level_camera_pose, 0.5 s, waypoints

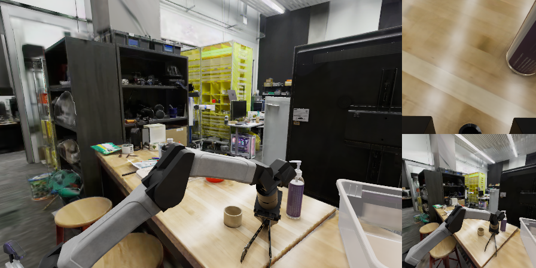R 223 430 609, 29 75 60, 89 1 -45, 21. Camera 446, 0 20 98, 100 0 0
R556607402529575560589501455021

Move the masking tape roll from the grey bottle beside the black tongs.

R554601404534575557585502447011
